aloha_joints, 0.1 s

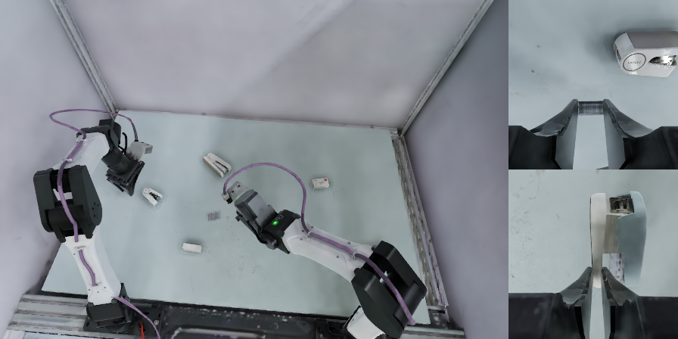R joints 51 96 61 -20 16 -6, 287 -35 91, 58 25 -78, 69 -66 30, 9. L joints 13 122 95 -61 6 35, 375 395 52, 7 -11 -99, -37 -93 8, 23. Camera -84 -28 938, 54 2 -84, 7 -100 2
[0.234, 2.125, 1.658, -1.071, 0.113, 0.615, 0.27, 0.889, 1.671, 1.065, -0.351, 0.283, -0.113, 0.10]

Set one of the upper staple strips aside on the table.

[0.254, 2.351, 1.960, -1.300, -0.076, 0.618, 0.00, 0.968, 1.673, 0.977, -0.105, 0.385, -0.288, 0.00]
